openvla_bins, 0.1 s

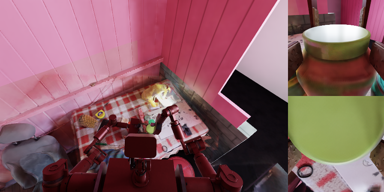R 91 276 1176, -20 58 79, 22 -76 61, 72. L 20 275 1194, 99 14 -1, -12 78 -61, 71. Camera 1224, 0 -63 -78

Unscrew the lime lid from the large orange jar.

128 127 129 128 121 119 205 128 128 128 128 128 128 228
